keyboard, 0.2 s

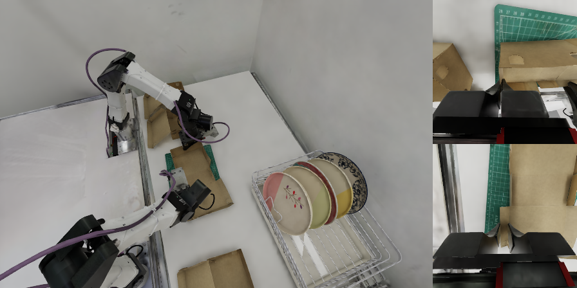R -129 794 232, -24 81 53, 93 4 36, 18. L -136 776 477, 3 100 -4, 36 -5 -93, 2. Camera 825, 0 84 54, 100 0 0

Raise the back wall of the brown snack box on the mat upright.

R> d2 r1 w1 q3 x18 L> d1 x2
